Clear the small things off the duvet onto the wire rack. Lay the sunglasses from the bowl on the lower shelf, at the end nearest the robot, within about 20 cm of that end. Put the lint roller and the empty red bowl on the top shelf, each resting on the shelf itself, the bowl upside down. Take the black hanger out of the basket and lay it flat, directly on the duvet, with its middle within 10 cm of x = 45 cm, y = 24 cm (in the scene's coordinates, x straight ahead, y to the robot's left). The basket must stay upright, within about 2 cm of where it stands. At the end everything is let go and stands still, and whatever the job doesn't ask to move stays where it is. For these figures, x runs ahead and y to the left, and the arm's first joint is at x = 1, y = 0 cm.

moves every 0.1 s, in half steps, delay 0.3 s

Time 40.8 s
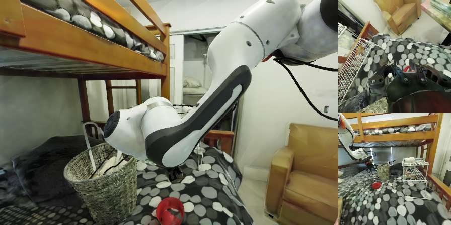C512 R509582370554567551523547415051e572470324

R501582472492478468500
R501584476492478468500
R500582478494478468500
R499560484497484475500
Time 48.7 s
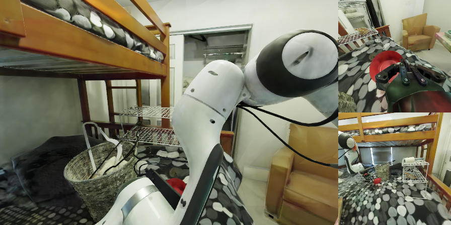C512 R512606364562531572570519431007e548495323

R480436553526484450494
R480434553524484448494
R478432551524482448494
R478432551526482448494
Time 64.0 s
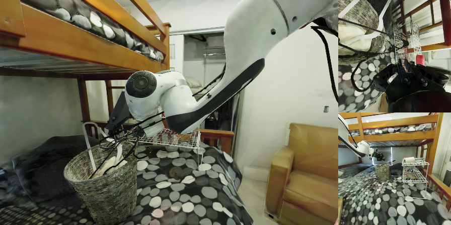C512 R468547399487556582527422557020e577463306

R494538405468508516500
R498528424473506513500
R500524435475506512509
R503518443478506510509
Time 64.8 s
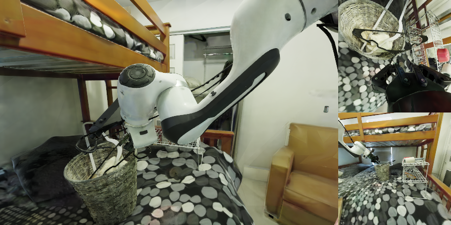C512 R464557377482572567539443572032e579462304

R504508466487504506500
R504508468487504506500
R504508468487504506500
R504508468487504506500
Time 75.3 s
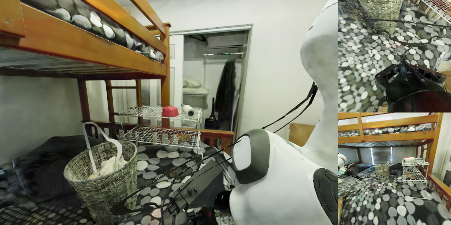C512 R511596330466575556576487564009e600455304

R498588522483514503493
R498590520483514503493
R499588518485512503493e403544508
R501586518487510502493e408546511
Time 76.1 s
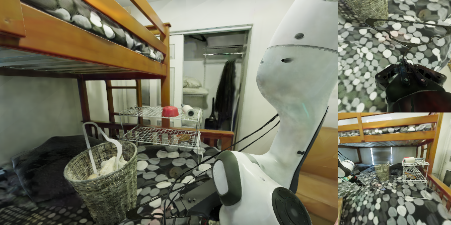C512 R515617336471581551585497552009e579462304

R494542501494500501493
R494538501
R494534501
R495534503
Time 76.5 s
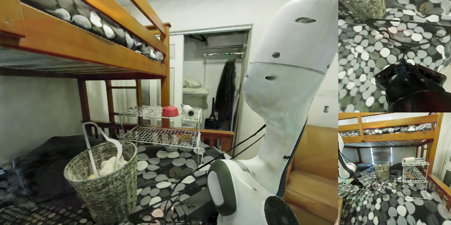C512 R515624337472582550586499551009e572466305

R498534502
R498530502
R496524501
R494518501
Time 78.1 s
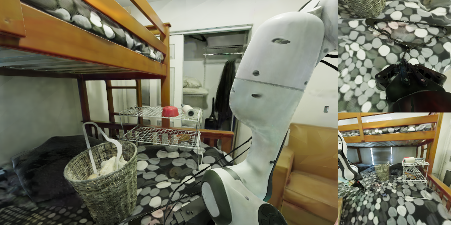C512 R515631338471583548586500551009e565470306

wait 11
R500498498500500500521
R500498498500500500521
R500498498500500500520
R502498498500500500511
hold
hold
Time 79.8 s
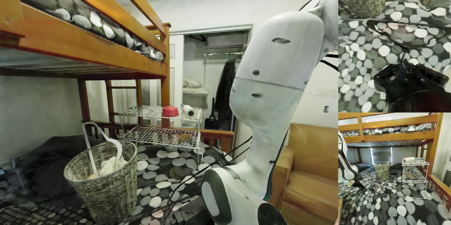C512 R514630338471583548586500551022e565470306

hold
hold
hold
hold
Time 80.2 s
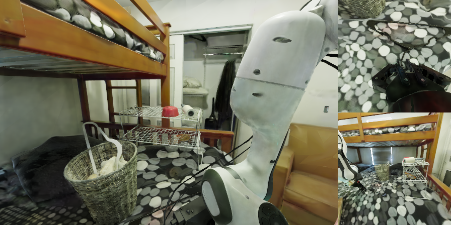C512 R515630338471583548586500551029e566470306

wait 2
R500474500
R500448500
R500418500500500500520
R500398498500500500520
R503392496500500500538
R507394495500500500529
R509398496500500500540
R511402496500500500531
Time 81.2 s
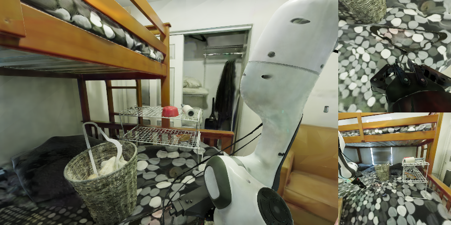C512 R514621338471583548586500551044e574464306

R511430496500500500523
R511458498502500500514
R512482502502502498505
R509496506
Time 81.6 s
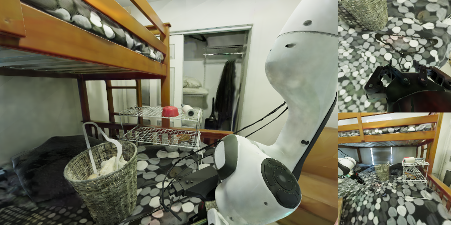C512 R513607337471583547586501551079e589458307

R505500507505504497500
R502500509505502497500
R501500506
R499500504
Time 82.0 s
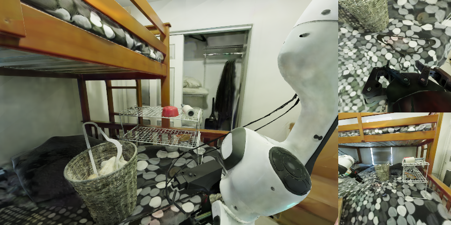C512 R515603337470583546586502552089e596456307

hold
hold
hold
hold
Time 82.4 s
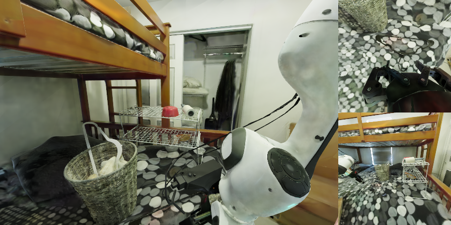C512 R515603337471583548586500551089e596456307

hold
hold
hold
hold
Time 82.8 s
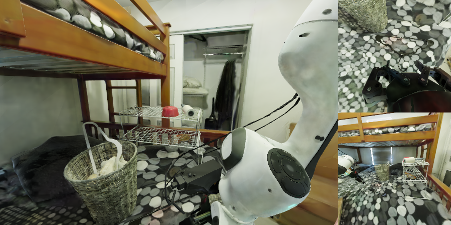C512 R515603338471583548586500551089e596456307

hold
hold
hold
hold
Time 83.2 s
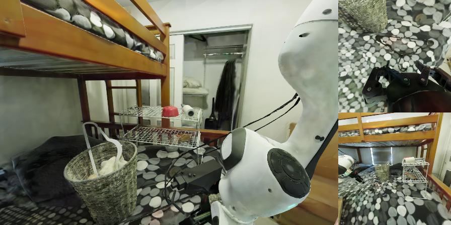C512 R515603338471583548586500551089e596456307

hold
hold
hold
hold
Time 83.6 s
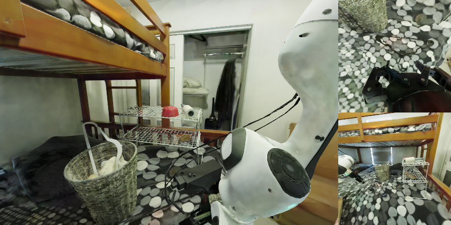C512 R515603338471583548586500551089e596456307

done
